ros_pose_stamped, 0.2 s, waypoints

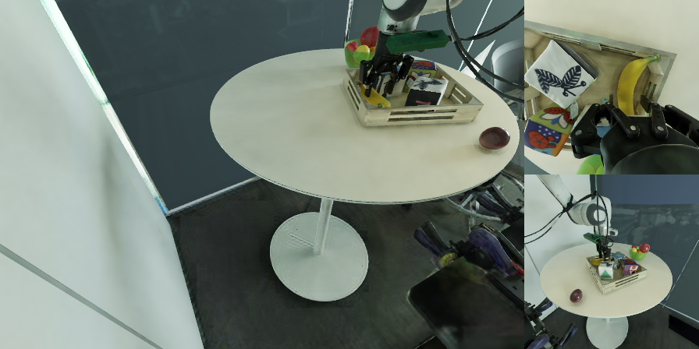R 641 -35 49, 0 1 -100, 30 95 1, 65. Camera 138 565 427, 67 -26 -70, -43 -90 -7
pose: {position: {x: 0.6407, y: -0.0349, z: 0.0490}, orientation: {x: -0.151, y: -0.989, z: -0.006, w: 0.002}}
gripper: {position: 0.0645}

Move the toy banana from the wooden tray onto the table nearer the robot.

pose: {position: {x: 0.6365, y: -0.0351, z: 0.0390}, orientation: {x: -0.133, y: -0.991, z: 0.001, w: 0.002}}
gripper: {position: 0.0642}
